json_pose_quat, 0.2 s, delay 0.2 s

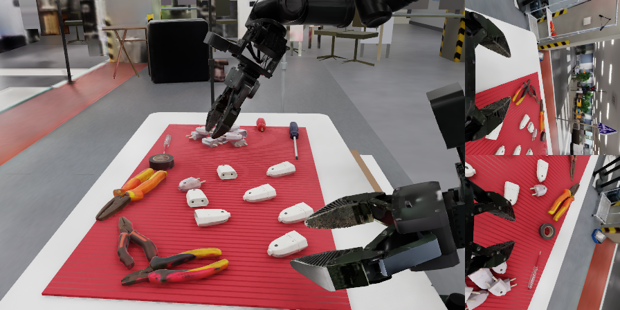R 592 -192 71, 51 21 -84, 38 -92 0, 47. L 442 370 126, 90 -25 -37, -27 -96 0, 86. Camera 483 787 395, 6 -93 -36, -100 -6 0
{"right": {"position": [0.592, -0.192, 0.071], "rotation": [0.053, -0.940, -0.187, -0.279], "gripper": 0.047}, "left": {"position": [0.442, 0.370, 0.126], "rotation": [0.075, 0.820, -0.111, 0.557], "gripper": 0.086}}

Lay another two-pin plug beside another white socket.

{"right": {"position": [0.573, -0.305, 0.074], "rotation": [0.014, -0.959, -0.048, -0.279], "gripper": 0.050}, "left": {"position": [0.442, 0.370, 0.125], "rotation": [0.074, 0.819, -0.111, 0.557]}}
